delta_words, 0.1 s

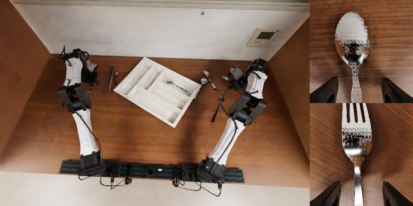R 511 801 538, 0 94 35, 86 -18 48, 44. L -411 806 564, 0 100 8, 99 1 -14, 47. Camera 819, 0 89 45, 100 0 0

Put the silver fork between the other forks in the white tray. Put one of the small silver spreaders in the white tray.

R left 1 down 9 near 2 tipnear 1 tipleft 1 close 44 L down 1 near 1 tipaway 0 close 42
